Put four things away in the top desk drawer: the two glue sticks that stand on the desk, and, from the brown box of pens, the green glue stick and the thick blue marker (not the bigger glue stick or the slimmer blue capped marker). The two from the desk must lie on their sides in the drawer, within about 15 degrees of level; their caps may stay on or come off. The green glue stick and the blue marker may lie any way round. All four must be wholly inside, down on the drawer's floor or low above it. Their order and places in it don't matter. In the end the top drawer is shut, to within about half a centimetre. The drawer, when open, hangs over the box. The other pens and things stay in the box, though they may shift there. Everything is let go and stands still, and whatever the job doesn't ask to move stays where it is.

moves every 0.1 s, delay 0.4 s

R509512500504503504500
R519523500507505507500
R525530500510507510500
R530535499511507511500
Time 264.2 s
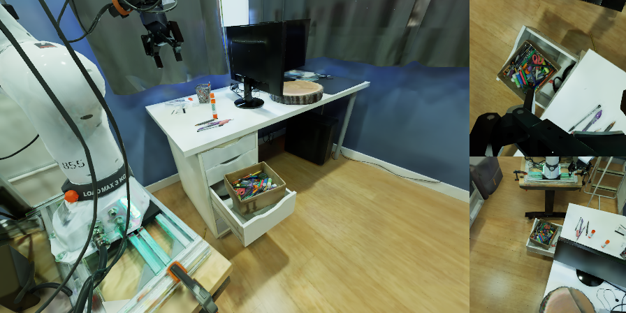C535 R445527425517597482412523541087e399435325

R531537500512508512500
R530535500512507511500
R530536501513507511500
R530536501513507512500
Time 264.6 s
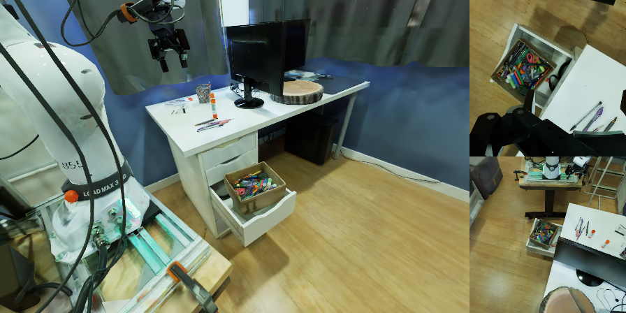C535 R451534425509599488414513548087e401434326

R529534501513507511500
R530535501513507511500
R532536502513508511500
R531535502512507510500
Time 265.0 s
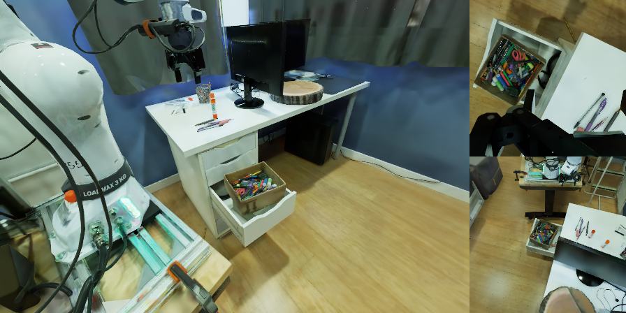C535 R459544424497600500417497556087e406433329

R533536501512507510500
R533537501512507511500
R532536502511507510500
R533537503511507510500
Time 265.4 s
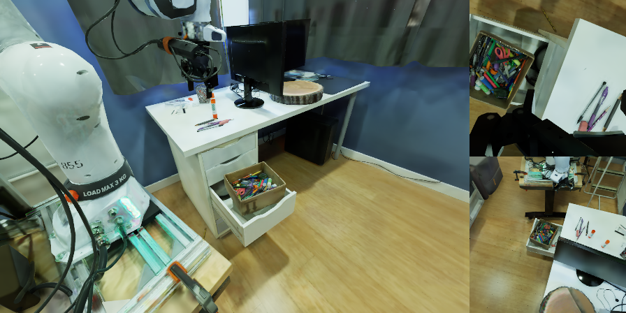C535 R467554424485598513424480562087e413432334

R535538506512507510500
R535537508512507509500
R535540509512506509500
R535542510512506509500
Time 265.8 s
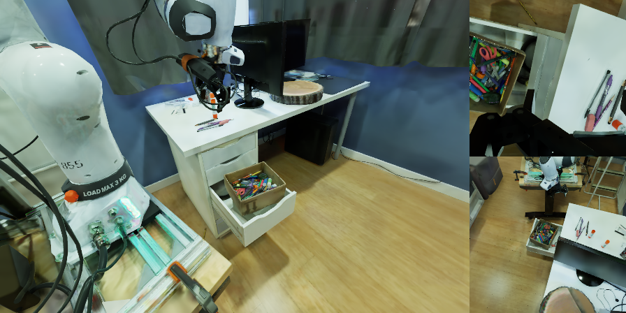C535 R475565423475593526433464565087e423432342

R532541511511505510500
R530542512512505511500
R529544514513504511500
R527544515514504511500
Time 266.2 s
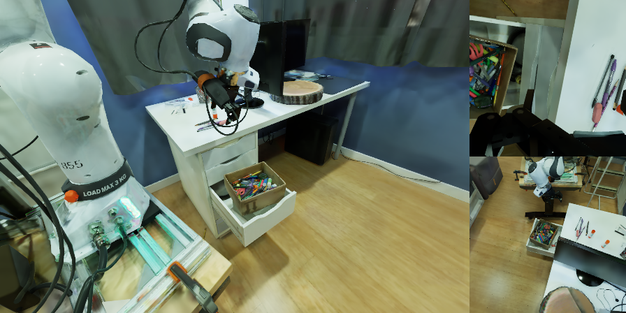C535 R483576424469586540443449564087e434435353

R524546517514504511500
R522547519514504511500
R520548522515503511500
R516536519512502508500
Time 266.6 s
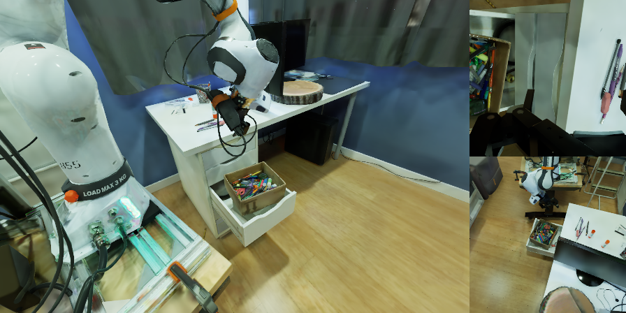C535 R489588426462577551453436561087e448443365

R513537520512502507500
R511537523512502507500
R509540526514502508500
R509532521511501506500
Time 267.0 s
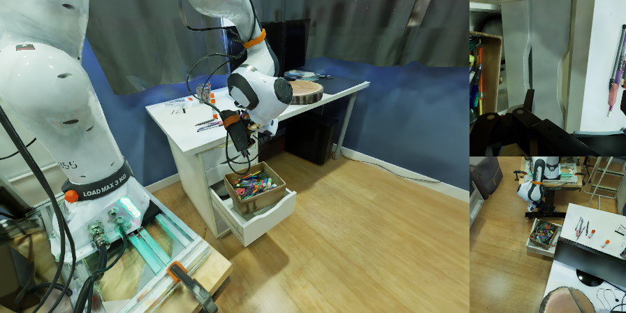C535 R492601429457566561463425555087e461454373

R507535521512501506500
R506536523513501506500
R504537526513501507500
R505532522511501505500
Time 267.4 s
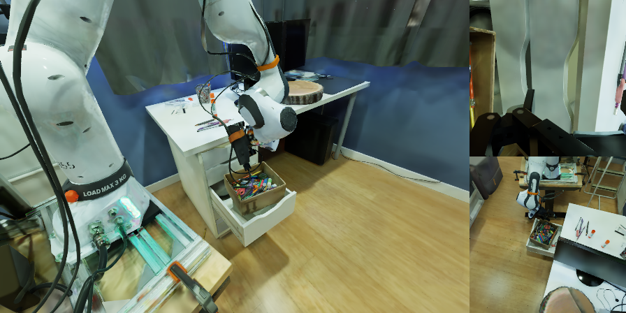C535 R493611434453557568470418548087e472466377

R505530520510501505500
R505524519510501504500
R505520518509501503500
R506517516508501503500
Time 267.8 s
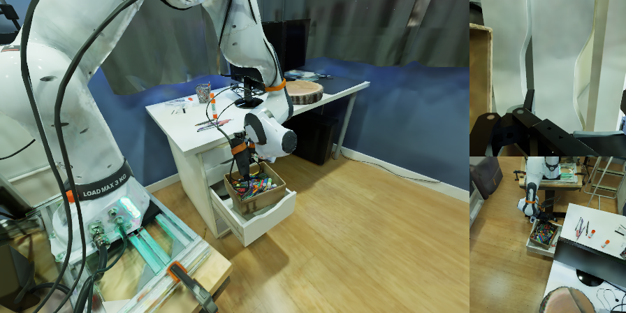C535 R492621439450547573476412540087e479479378

R506514514508501502500
R506511512507501502500
R506509510506501502500
R505507510506501501500
